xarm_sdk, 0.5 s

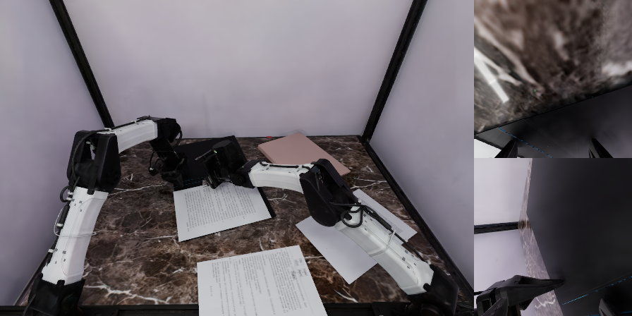R 486 143 52, 60 67 -44, -27 -35 -90, 77. L 467 222 17, -1 -28 -96, 98 -17 4, 59. Camera -185 2 657, 77 1 -64, 0 -100 -2
right.set_servo_cartesian([485.6, 143.4, 51.7, -116.3, -1.6, -40.9])
right.set_gripper_position(682)
left.set_servo_cartesian([467.0, 221.8, 16.6, 177.9, 16.2, 79.6])
left.set_gripper_position(519)

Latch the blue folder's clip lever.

right.set_servo_cartesian([478.0, 145.9, 54.8, -117.8, -1.0, -39.8])
right.set_gripper_position(689)
left.set_servo_cartesian([451.9, 226.2, -9.2, 182.8, 14.4, 80.9])
left.set_gripper_position(518)
